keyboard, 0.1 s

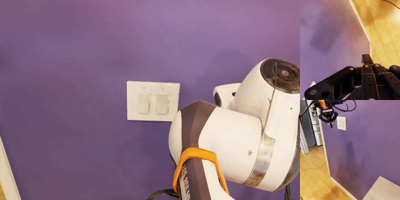R 138 684 549, -15 95 28, -52 17 -83, 0. Camera 1107, 0 67 75, 100 0 0

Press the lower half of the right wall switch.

> a10 w13 i5 q6 l3
